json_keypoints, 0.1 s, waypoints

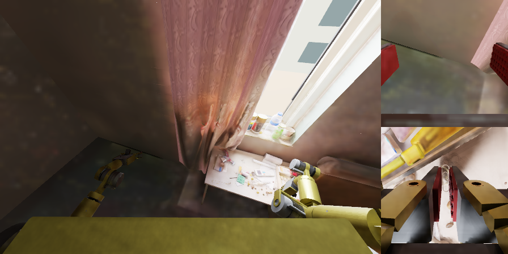R 342 -631 26, 0 0 -100, -70 72 0, 7. L 575 408 188, 76 -2 -65, 0 -100 2, 83. Base. Camera 58 0 973, 71 0 -70, 0 -100 1
{"right": {"points": [341.3, -631.1, 146.3, 351.0, -640.3, 26.3, 332.2, -620.9, 26.3]}, "left": {"points": [484.0, 409.7, 265.8, 575.1, 356.4, 188.8, 575.1, 459.4, 186.5]}, "base": [0.0, 0.0, 0.000]}

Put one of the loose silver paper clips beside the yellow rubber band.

{"right": {"points": [340.1, -630.2, 173.0, 348.5, -638.8, 53.0, 332.3, -622.5, 52.9]}, "left": {"points": [483.9, 409.9, 265.7, 574.9, 356.6, 188.6, 574.9, 459.6, 186.3]}, "base": [0.0, 0.0, 0.001]}
